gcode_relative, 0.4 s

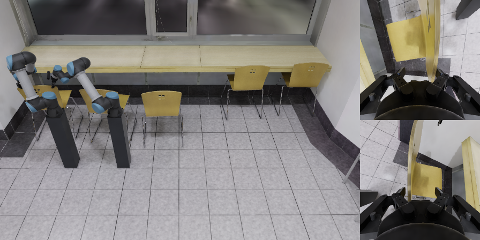R 407 441 80, 23 50 -83, 91 18 37, 85. L 387 745 84, 28 2 -96, -96 9 -27, 85. Camera -2283 -935 1819, 77 0 -64, 0 -100 0

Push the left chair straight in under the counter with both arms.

T1 G91 G1 X15.1 Y-0.6 Z0.0 A1.0 B0.1 C-0.4 S84.9
T2 G91 G1 X17.0 Y-0.3 Z-0.2 A0.1 B-0.3 C0.0 S84.9
